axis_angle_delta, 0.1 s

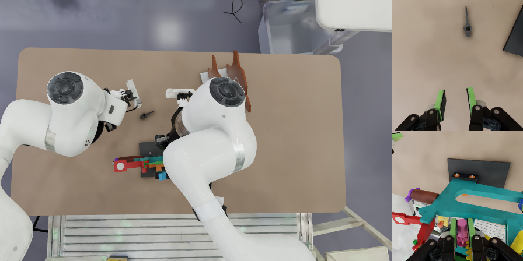R 491 31 223, -28 31 -91, 7 -94 -35, 14. L 604 230 122, 0 -1 -100, -90 -44 1, 32. Camera 476 10 1020, 8 -6 -99, 0 -100 6

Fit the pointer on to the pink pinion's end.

right position: 0.0 0.0 0.0; rotation: -0.24 0.91 0.35 0.1; gripper: 0.0
left position: 0.8 -2.3 -2.0; rotation: 0.50 -0.82 0.28 0.5; gripper: 3.2
